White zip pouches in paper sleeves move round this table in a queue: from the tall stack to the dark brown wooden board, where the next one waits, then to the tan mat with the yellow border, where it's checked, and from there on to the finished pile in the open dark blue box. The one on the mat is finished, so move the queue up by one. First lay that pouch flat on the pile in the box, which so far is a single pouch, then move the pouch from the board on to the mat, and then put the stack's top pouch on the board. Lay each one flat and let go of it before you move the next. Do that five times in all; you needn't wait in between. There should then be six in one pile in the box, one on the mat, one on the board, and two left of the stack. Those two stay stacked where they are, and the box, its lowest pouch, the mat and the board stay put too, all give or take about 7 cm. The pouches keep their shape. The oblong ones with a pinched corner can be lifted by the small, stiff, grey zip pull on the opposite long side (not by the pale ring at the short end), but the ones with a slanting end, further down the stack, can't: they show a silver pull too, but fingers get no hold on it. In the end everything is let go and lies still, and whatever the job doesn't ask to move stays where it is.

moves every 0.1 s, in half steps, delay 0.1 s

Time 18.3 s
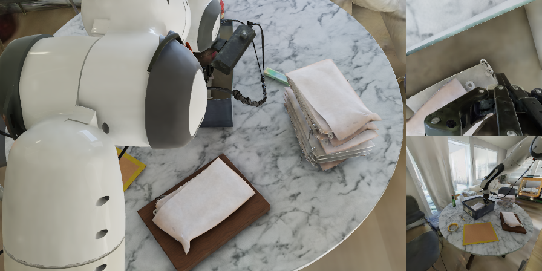C556 R481706419494600493454491412001e466583321

R507514505500498494499
R507512505500498494499
R507510505502498493499
R507508505502498493499
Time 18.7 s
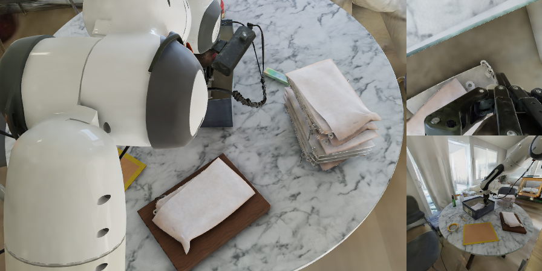C556 R482707419494600493454491412001e466583321

R505508503
R501506502
hold
hold
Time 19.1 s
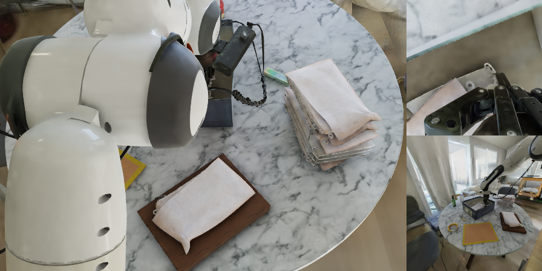C556 R482708420496600494455493411001e466584321

hold
hold
hold
hold
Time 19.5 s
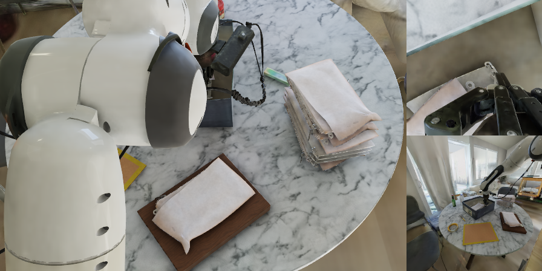C556 R482708420497600494454493411001e466584321

hold
hold
R502500496498500501514
R502500496498500501513
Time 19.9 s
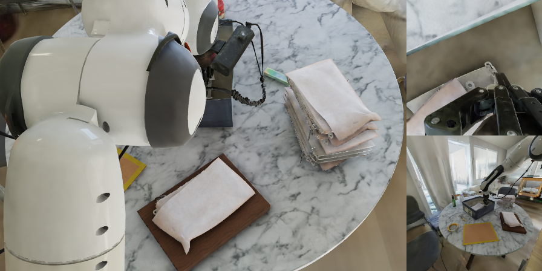C556 R482708420497600494454493411002e466584321

R500500497498500501510
hold
hold
hold
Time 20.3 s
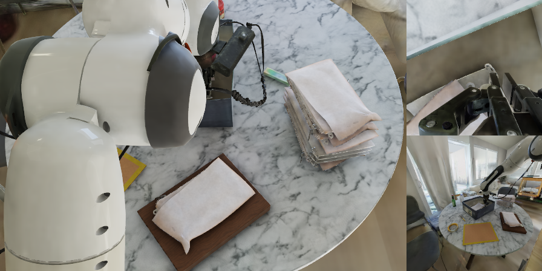C556 R483708420497600494454493411014e466584322

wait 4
R500490497
R503482497
R503462497
R503444497
R503414497
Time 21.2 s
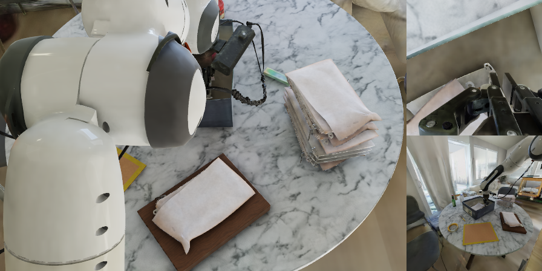C556 R483707420497600493454493411014e466583321

R503392495
R498370486501498502500
R495358475501496502500
R485380452501490502500
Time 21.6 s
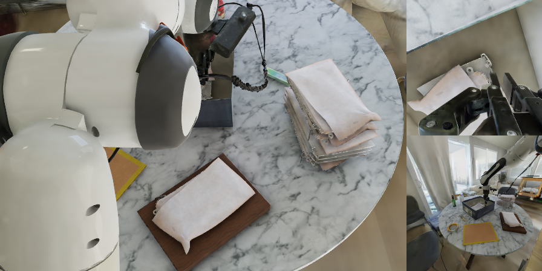C556 R483692420497600493454493411014e465577317

R476408429503484503500
R468438411503480503500
R465466395501478502500
R464484388504476502500
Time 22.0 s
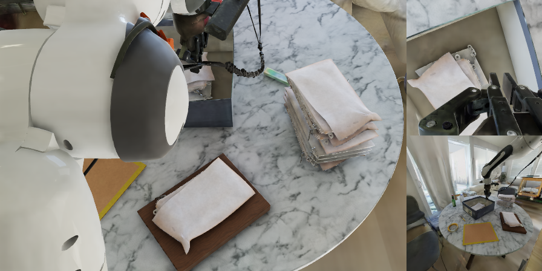C556 R480678414497600493460493409014e463568308

R463492387506476500500
R464502388508474501500
R464506388510474499500
R466508390510476499500
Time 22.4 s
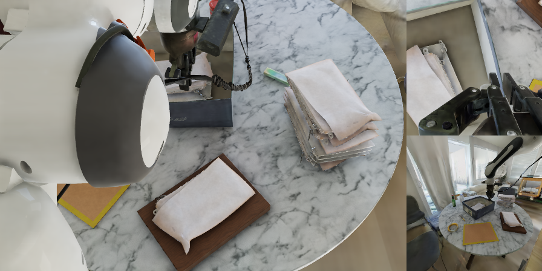C556 R474678400497600492471492405014e460560298

R466508390510476499500
R466508390510476499500
R465506392510476499500
R467506394510476499500
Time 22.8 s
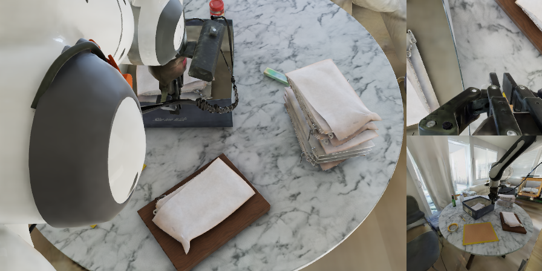C556 R469680386498600493482493402014e457555287

R465506395510476499500
R464506397511476501500
R462508398511476501500
R462510401511476501500
